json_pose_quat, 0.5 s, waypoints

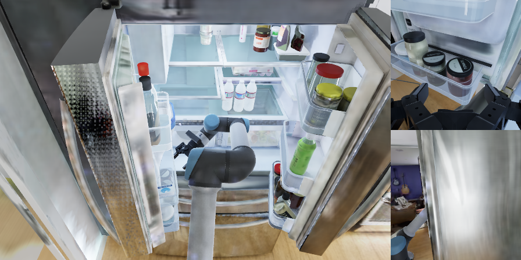R 620 229 145, -57 69 -45, 77 64 0, 85. Camera -268 146 1106, 77 0 -64, 0 -100 0
{"arm": {"position": [0.620, 0.229, 0.145], "rotation": [0.477, -0.361, -0.770, -0.222], "gripper": 0.085}}

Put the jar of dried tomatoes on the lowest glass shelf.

{"arm": {"position": [0.574, 0.296, 0.124], "rotation": [0.532, -0.312, -0.757, -0.217], "gripper": 0.072}}
